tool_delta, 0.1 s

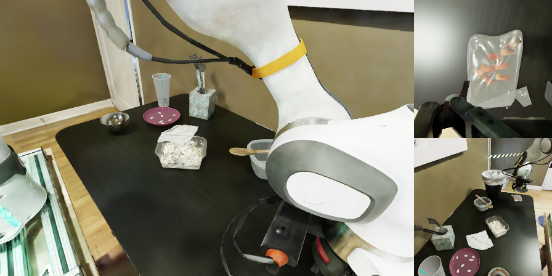R 205 417 138, -1 100 -3, 58 3 82, 88. Camera 519, 3 56 83, 100 -5 0

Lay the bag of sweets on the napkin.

R491497519497500503499
